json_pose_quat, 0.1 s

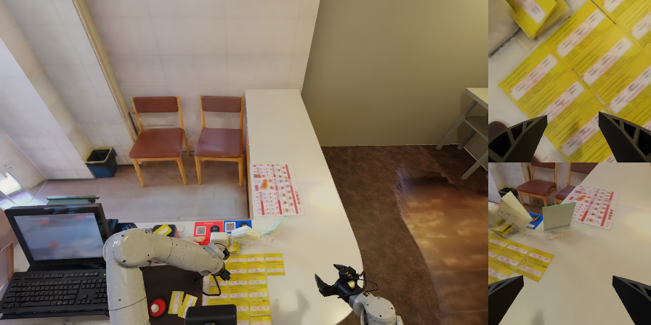R 264 -418 232, 77 30 -56, 37 -93 2, 89. L 345 16 61, 18 -10 -98, -66 -75 -4, 62. Camera -72 -67 1217, 70 -3 -72, -3 -100 1
{"right": {"position": [0.264, -0.418, 0.232], "rotation": [0.082, -0.867, -0.172, -0.459], "gripper": 0.089}, "left": {"position": [0.345, 0.016, 0.061], "rotation": [0.016, 0.930, -0.354, 0.102], "gripper": 0.062}}

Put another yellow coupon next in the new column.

{"left": {"position": [0.297, 0.103, 0.046], "rotation": [0.004, 0.968, -0.239, 0.071], "gripper": 0.061}}
